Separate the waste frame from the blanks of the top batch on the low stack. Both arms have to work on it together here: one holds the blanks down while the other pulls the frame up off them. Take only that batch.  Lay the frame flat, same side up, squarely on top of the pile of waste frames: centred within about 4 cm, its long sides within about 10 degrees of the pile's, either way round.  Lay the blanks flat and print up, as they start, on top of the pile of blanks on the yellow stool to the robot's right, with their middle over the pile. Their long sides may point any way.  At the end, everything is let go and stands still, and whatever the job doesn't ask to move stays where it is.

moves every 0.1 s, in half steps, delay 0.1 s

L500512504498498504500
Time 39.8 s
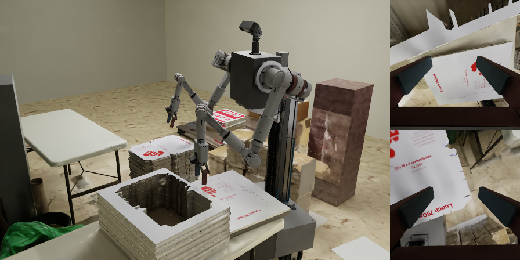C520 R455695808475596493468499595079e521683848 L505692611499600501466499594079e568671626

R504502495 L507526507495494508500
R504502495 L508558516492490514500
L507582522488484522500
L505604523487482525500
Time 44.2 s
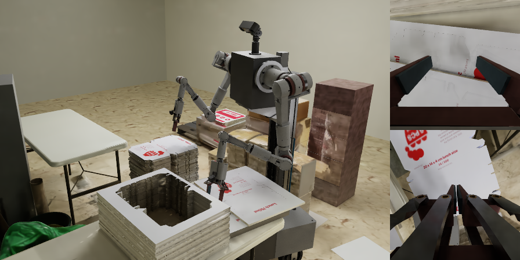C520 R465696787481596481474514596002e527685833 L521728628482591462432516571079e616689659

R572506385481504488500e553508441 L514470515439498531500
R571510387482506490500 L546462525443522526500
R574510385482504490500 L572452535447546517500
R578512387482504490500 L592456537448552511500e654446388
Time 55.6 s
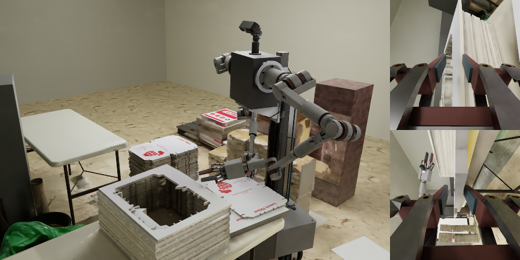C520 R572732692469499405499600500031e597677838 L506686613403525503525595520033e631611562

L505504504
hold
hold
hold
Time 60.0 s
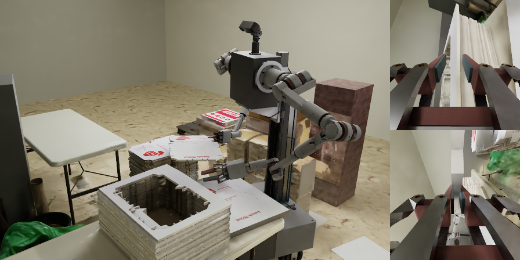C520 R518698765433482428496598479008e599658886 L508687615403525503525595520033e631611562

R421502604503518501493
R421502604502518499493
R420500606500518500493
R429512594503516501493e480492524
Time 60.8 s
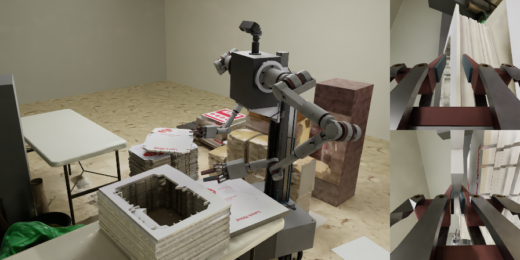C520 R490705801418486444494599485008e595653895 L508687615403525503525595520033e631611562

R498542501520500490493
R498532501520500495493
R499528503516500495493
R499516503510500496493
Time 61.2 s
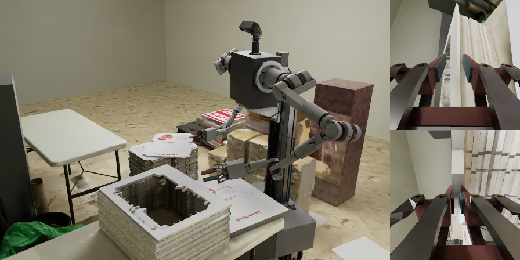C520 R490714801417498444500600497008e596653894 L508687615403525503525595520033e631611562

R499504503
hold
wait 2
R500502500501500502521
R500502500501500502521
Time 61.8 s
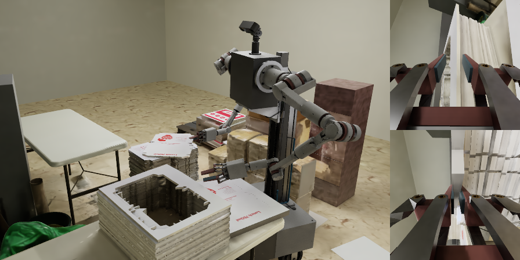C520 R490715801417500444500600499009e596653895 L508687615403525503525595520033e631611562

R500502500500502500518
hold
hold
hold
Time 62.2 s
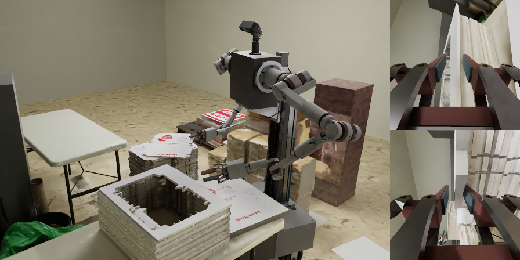C520 R489714801417499444499600500027e596653894 L508687615403525503525595520033e631611562

hold
R509500506
R519500512
R539502525
R553502535
R557502538
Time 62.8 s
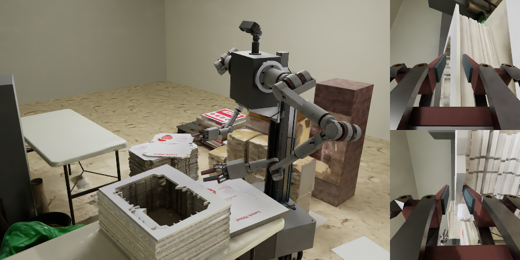C520 R495714804417498445499600499027e598650895 L508687615403525503525595520033e631611562

R557502538
R542504530
R529504520
R513500509
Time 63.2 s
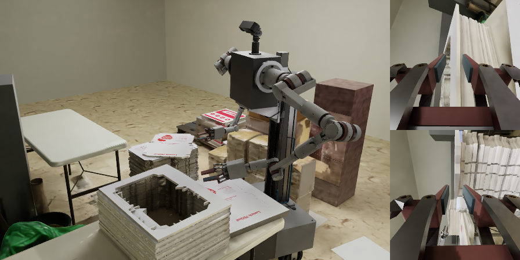C520 R504714811417499445499600500027e602644898 L508687615403525503525595520033e631611562

R504500502
hold
hold
hold
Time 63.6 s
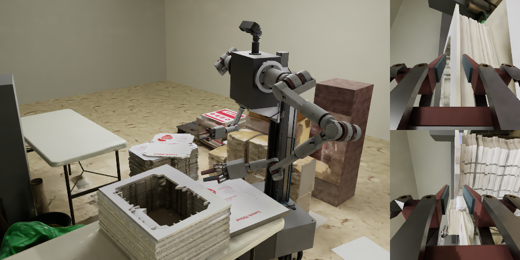C520 R505714812417499445499600500027e602643898 L508687615403525503525595520033e631611562

hold
hold
hold
hold
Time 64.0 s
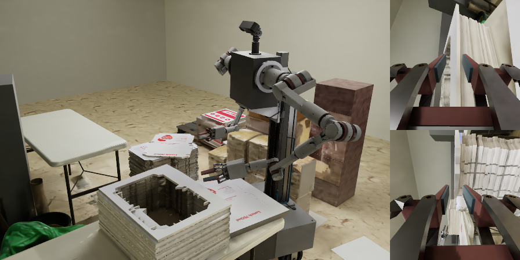C520 R505714812417499445499600500027e602643898 L508687615403525503525595520033e631611562

hold
hold
hold
hold
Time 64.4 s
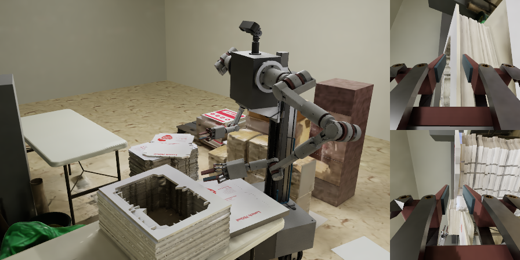C520 R505714812417499445499600500027e602643898 L508687615403525503525595520033e631611562

hold
hold
hold
hold
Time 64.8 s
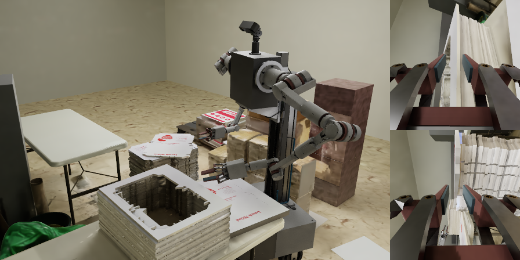C520 R505714812417499445499600500027e602643898 L508687615403525503525595520033e631611562

done
